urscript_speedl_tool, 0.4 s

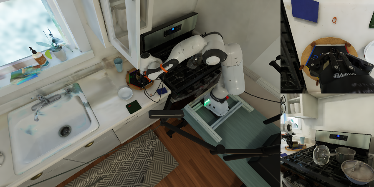R 37 1012 743, 1 100 0, -84 0 -54, 20. Camera 1056, 0 85 53, 100 0 0

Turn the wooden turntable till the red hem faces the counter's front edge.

speedl(in_tool([0.011, 0.008, -0.043, 0.00, 0.00, 0.04]), a=5)
rq_move(171)
